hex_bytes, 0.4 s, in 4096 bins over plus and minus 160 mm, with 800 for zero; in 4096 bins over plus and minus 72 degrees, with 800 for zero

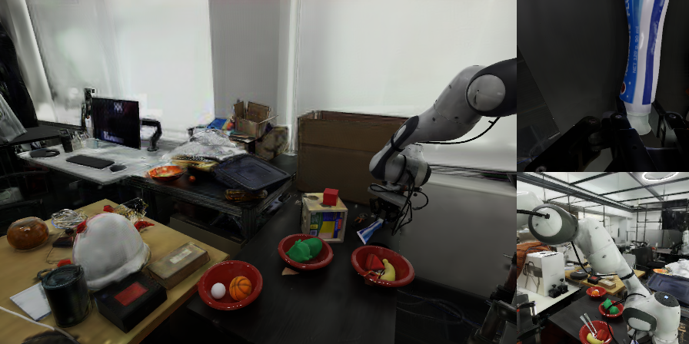R 498 564 917, -14 99 7, -67 -15 73, 27. Camera 586, 0 35 94, 100 0 0

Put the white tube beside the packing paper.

8008008007FD7F580573E
